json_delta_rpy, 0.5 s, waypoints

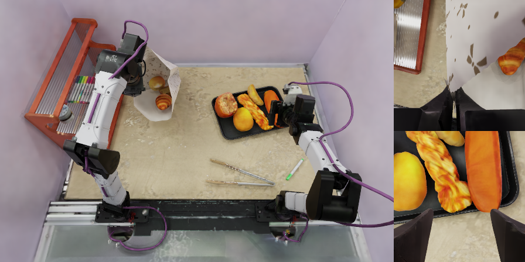R 363 -316 135, 79 8 -61, 8 -100 -3, 72. L 363 243 294, 49 20 -85, 17 -98 -13, 4. Camera -155 24 977, 47 -1 -88, -1 -100 0

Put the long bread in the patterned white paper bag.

{"right": {"position": {"x": 17.5, "y": -47.7, "z": -22.6}, "rotation": {"roll": -1.0, "pitch": -2.5, "yaw": 4.3}}, "left": {"position": {"x": 0.0, "y": -0.2, "z": 0.2}, "rotation": {"roll": -0.1, "pitch": -0.1, "yaw": 0.1}, "grip": 0.00}}
